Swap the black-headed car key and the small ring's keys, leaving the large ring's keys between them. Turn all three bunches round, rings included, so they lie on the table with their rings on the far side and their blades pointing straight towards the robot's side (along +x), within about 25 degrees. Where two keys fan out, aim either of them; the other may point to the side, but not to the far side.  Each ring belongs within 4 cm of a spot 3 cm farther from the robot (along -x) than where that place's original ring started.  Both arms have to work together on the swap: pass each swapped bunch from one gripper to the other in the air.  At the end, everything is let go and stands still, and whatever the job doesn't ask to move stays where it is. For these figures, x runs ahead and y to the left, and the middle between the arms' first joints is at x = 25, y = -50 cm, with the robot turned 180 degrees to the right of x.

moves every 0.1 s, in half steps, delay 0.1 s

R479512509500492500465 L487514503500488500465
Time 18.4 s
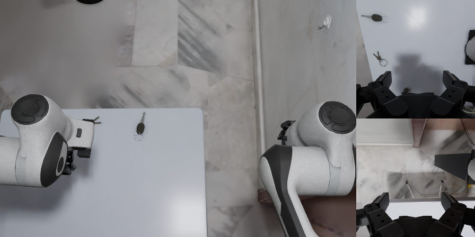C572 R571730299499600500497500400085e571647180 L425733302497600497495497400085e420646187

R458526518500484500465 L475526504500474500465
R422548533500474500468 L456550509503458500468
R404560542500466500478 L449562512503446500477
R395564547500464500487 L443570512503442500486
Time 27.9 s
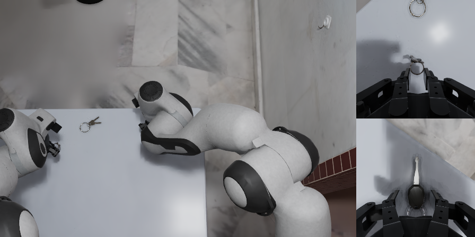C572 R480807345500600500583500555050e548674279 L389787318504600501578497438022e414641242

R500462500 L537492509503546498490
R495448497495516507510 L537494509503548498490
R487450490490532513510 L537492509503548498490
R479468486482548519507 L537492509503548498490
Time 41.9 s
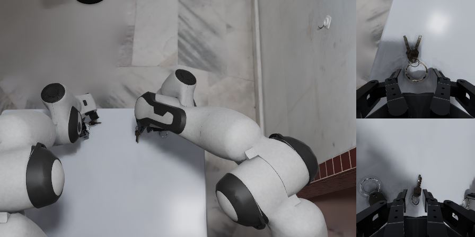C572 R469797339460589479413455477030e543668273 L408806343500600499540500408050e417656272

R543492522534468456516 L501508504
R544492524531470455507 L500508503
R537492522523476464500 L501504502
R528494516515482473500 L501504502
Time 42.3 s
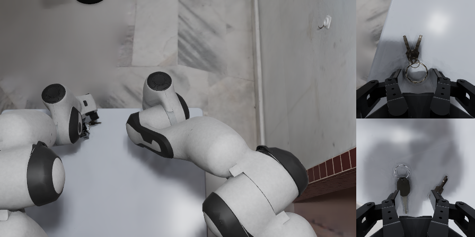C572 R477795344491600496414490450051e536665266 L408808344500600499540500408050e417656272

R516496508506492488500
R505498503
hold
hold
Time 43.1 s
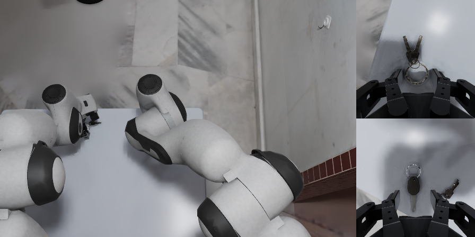C572 R480795345500600500416500445051e533665264 L409808344500600500540500408050e417657273

L500500500500500500487
L500500500500500500487
L498498501500500500489
L498500501
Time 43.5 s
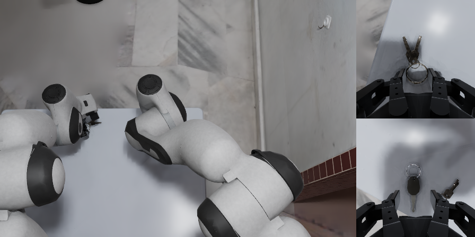C572 R480795345500600500416500445051e533665264 L409807344500600500540500408038e417656272

hold
hold
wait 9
R501518502 L496494495
R503538500 L494486489
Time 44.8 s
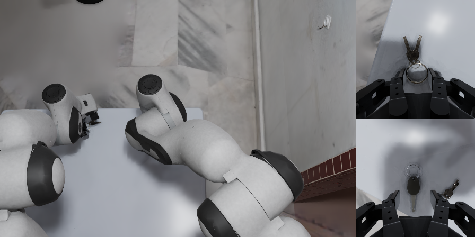C572 R480795345500600500416500445051e533666264 L409807344500600500540500408037e416656272

R502552503 L481478469500512500500
R501550504 L470472455500526500500
R499530506 L456478440500542500500
R497518502 L453486440502554499500
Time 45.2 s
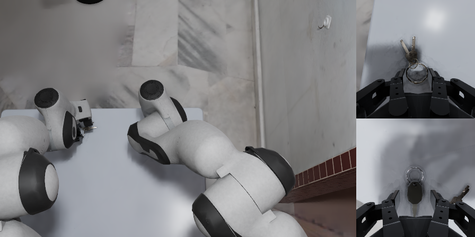C572 R481804345500600500416500445051e531670266 L404804337500600499526499403037e415653267

R497512502 L464494464502558499500
R496512501 L474494490502562499500
R498508501 L490494526503566500500
R498506501 L495498539500566500500
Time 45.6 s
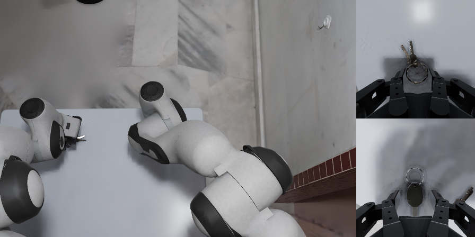C572 R481806345500600500416500445051e530671267 L396802331500600499479499402037e410651263

R498504501 L500502543500564500500
R498504501 L506500541500564500500
R497504502500500500460 L511496534500566500500
R497502502500500500460 L516498530500566500500
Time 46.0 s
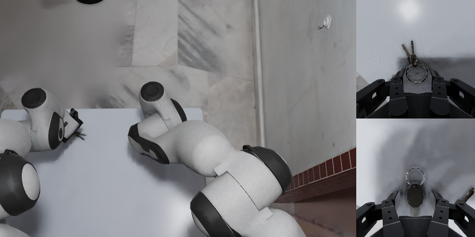C572 R481807345500600500416500445049e530671267 L397803339499600500434499425037e407653266

R498502501500500500460 L523500530500566500500
R500500500500500500462 L524502524500566500500
R502502499500500500465 L528504519499566498500
R502502499500500500465 L529504518499564498500
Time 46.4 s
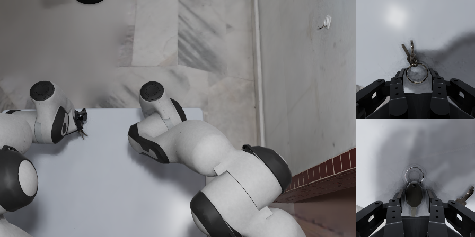C572 R480807345500600500416500445035e530672268 L402803345499600500406499467037e405655268

R502500499500500500465 L530508515500562500500
L527508515502562499500
L517510515502534499500
L505510519
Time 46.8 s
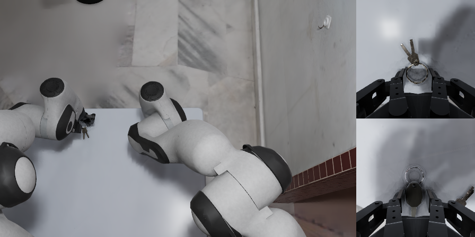C572 R480807345500600500416500445035e530671268 L408805348500600500401500511037e403657271

L502510516
L505508513
L501504504
hold
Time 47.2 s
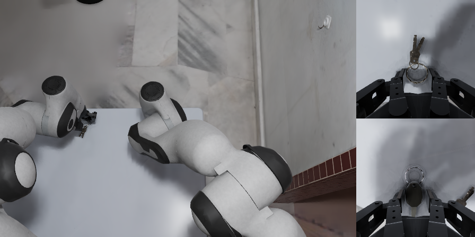C572 R481807345500600500416500445035e530671268 L408807351500600500401500512037e402660273

hold
hold
hold
hold
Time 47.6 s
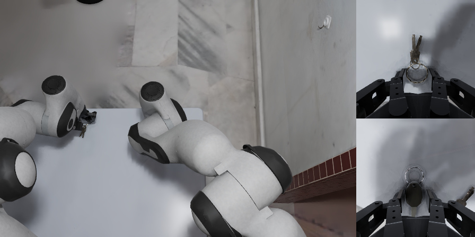C572 R481807345500600500416500445035e531671268 L408807351500600500401500512037e402660273

hold
hold
R500496500 L500500500500500500513
R500494500 L500500500500500500513
R498484501505500503490 L500500500500500500511
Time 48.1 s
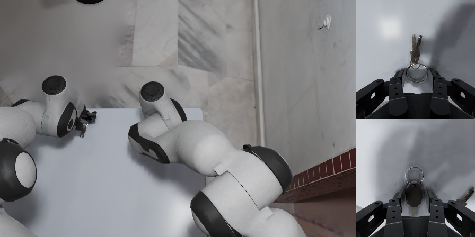C572 R481807345500600500416500445035e531671267 L408807351500600500401500512043e402660273

R497474502513500507490
R498468501525500516490 L500486500
R500468500532500521490 L500472500
R491474495526494517490 L502448496499496498500
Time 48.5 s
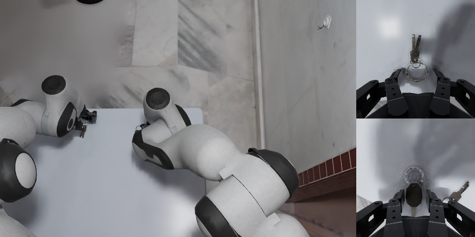C572 R480802346492599513416500445035e533667265 L408805351500600500401499512050e403658272

R475476491517488512490 L502438493499492498500
R455476492505482506490 L505440483497468492500
R453476489501478502490 L508448478493444488500
R453478489498478501490 L512454476490438485500
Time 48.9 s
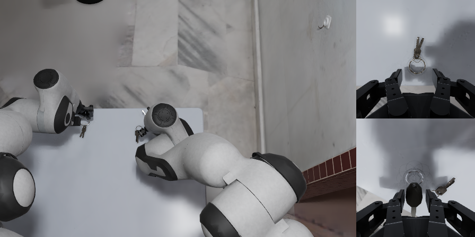C572 R475798343483596522421500438035e534663262 L408794350501600500400501500050e405653265

R451478490500478503490 L510452477490440487500
R452480487500478503490 L512452476489440489500
R454480490501478502490 L510452474489438489500
R452480487501476502490 L510452477486440488500
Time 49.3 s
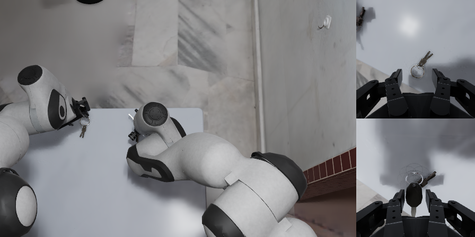C572 R464794340478596518434499424035e535663262 L410783344512599495415508448050e410647256

R452478487501476502490 L512452476484440490500
R453480489501478502490 L513454477483440491500
R453480489501478502490 L511454479483440491500
R449482487501478504490 L522466480484452492500
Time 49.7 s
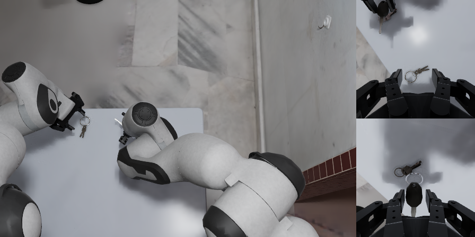C572 R454790336474595515449500414035e535663262 L412774339522597492449504414050e414644249

R451482490501478504490 L533478484487464493500
R451482490502478503490 L554498491492482496500
R450482488502478503490 L562510495
R459484489502482503490 L553512497
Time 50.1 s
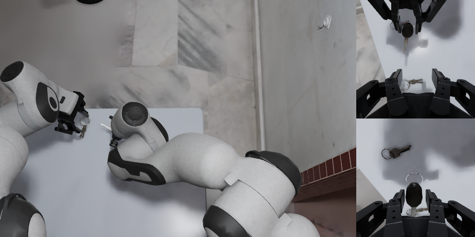C572 R444786332469594512464500407035e534664263 L419770336528596489469498405050e416642246

R473490495501488502490 L540510499
R490494503 L516504500
R495496504 L507500502
R498498504
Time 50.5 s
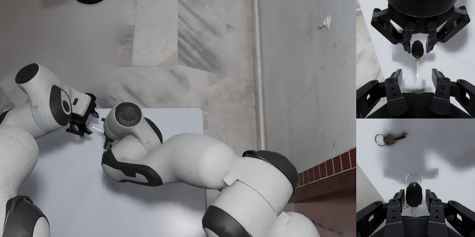C572 R439785331468594510471500404035e534664263 L426772336527596489469498405050e418642246

R498500504
R498500504
R498498504
R497498502
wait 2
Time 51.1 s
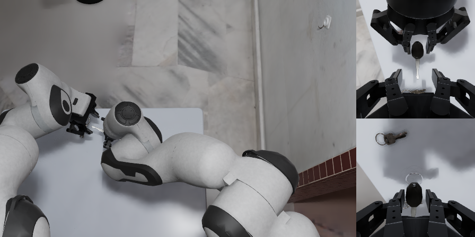C572 R439785331468594510471500404035e534665263 L426772336528596489469499405050e418642246

hold
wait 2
L502514496500500500480
L505526493502500499480
L505528493503498500483
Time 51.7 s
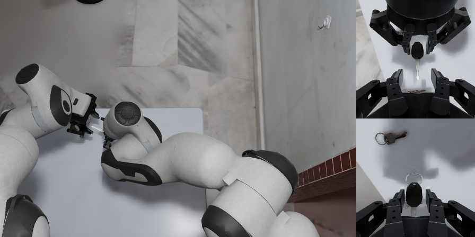C572 R439785331468594510471500404035e534665263 L426772336528595489469499405047e418642246

L505520496503498500492
L505512496
L505514496
L502512499
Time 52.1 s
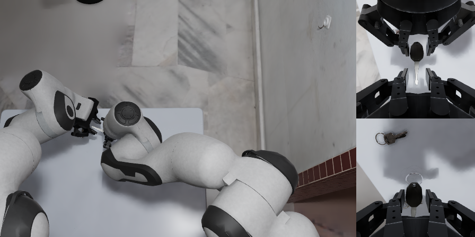C572 R439785331468594510471500404035e534665263 L427777334528595491469500405030e417643248

L503510500
L504510499
L506514498
L503512498
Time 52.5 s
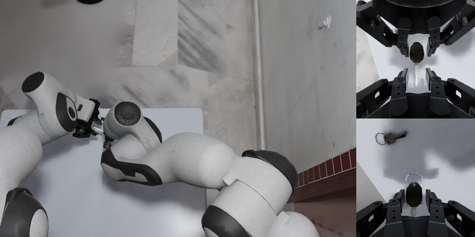C572 R439785331468594510471500404035e534665263 L428779334528595491469500405030e416644249

L500504500
hold
L500498500498500501470
L499500498498500501470
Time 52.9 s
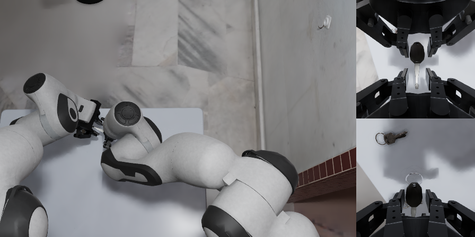C572 R439785331468594510471500404035e534665263 L428781334528595491469500405028e416644250

L499500498498500501473
L500500500500500500482
L500500500500500500491
L500500500500500500492
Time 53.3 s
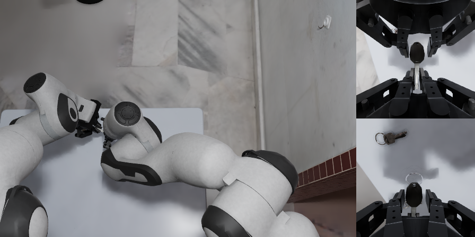C572 R439785331468594510471500404035e534665263 L428781334528596491469500405008e416644250

L500500500500500500492
L500500500500500500492
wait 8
R501500502500500500515
R501500502500500500515
R501500502500500500515
